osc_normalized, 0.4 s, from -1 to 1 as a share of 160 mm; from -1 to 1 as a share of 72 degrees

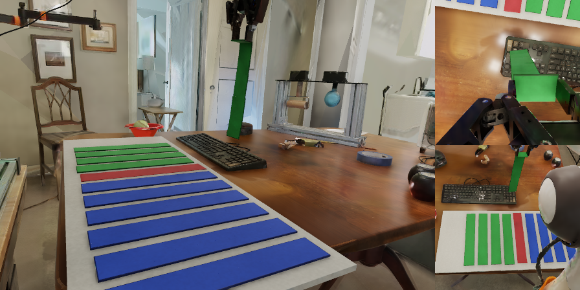R 621 40 358, -4 4 -100, -16 99 4, 49. Camera 199 -654 249, 46 86 -22, 89 -46 5

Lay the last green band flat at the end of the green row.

[-0.045, 0.744, -0.019, -0.003, -0.003, -0.034, 0.17]
